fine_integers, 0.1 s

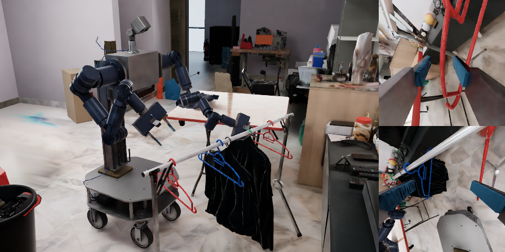R 517 -323 464, 55 32 -77, -31 -78 -55, 92. L 737 400 280, 71 56 -43, -2 -60 -80, 38. Base. Head 17 54. Camera 1378 -1582 1073, -47 81 -34, 87 50 0
51740,-32275,46367,-24960,6343,-6598,9194,73729,39978,27968,-20860,4504,-8563,3784,0,0,0,2960,9378

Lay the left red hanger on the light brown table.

51742,-32288,46357,-24964,6318,-6597,9097,73729,39979,27968,-20871,4509,-8578,3045,-13,-14,5,2957,9374
